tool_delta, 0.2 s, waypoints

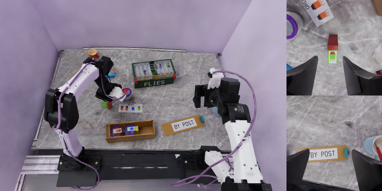R 300 726 419, -14 64 75, 98 0 19, 84. L -165 836 477, 29 95 -15, -48 1 -88, 49. Camera 965, 2 86 51, 100 -2 0

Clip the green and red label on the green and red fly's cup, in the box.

R500499500500500501500 L502501503499502499499
